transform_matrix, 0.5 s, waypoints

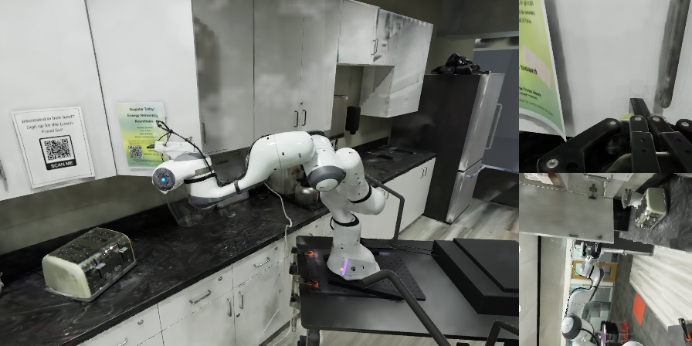R 675 2 529, 14 -97 -18, -99 -13 -6, 0. Camera 302 1081 883, 6 -94 -33, -100 -7 0
matrix: -0.031 -0.990 0.137 0.675 -0.185 -0.129 -0.974 0.002 0.982 -0.056 -0.179 0.529; gripper: 0.000

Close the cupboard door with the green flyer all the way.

matrix: -0.019 -0.990 0.142 0.673 -0.203 -0.135 -0.970 0.008 0.979 -0.048 -0.198 0.522
